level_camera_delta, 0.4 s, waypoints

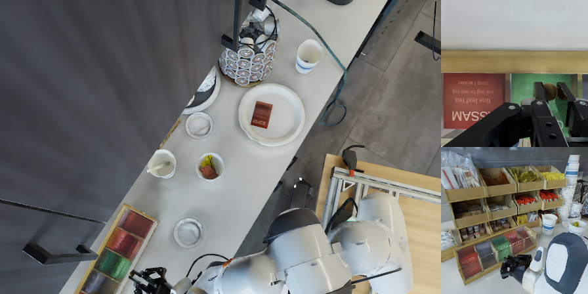R -264 1344 -83, -81 41 43, -47 0 -89, 16. Camera 1389, 0 97 23, 100 0 0

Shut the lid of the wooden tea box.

R501499499500500500520
